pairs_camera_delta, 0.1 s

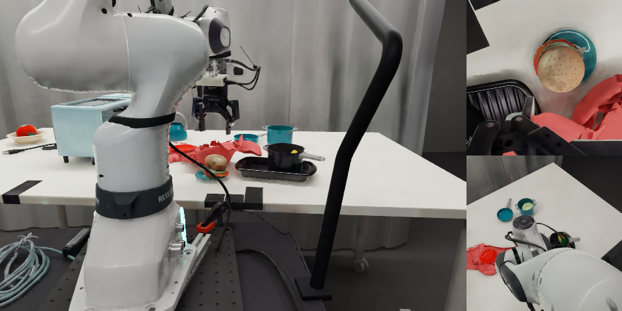R -56 -68 953, -2 96 27, -90 -14 41, 88. Camera 338, 0 -96 -28

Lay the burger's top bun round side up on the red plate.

position x=-1 y=-4 z=-3 rotation rx=+1.3 ry=-5.9 rz=-2.6 grip=+1
